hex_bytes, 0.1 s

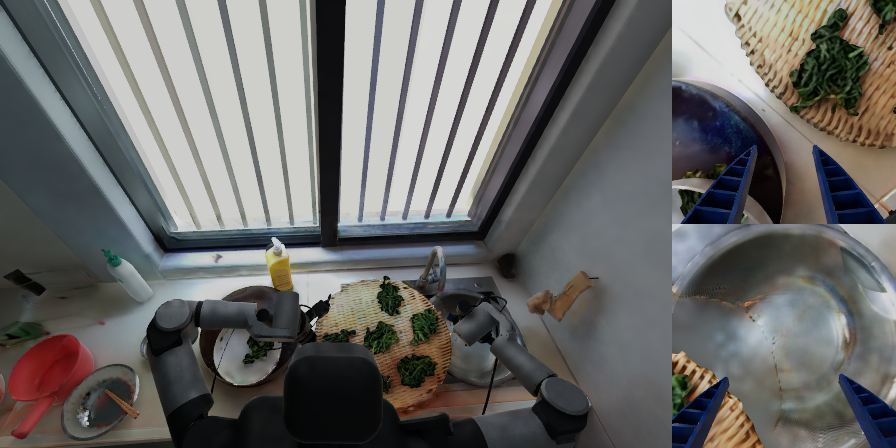R 489 1068 486, 32 88 35, 79 -4 -61, 100. L -88 1024 448, 14 96 25, 71 7 -70, 50. Camera 1367, 1 73 69, 100 -1 0

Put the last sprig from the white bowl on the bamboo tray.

80080080080080080004C73872F7798268377A4818
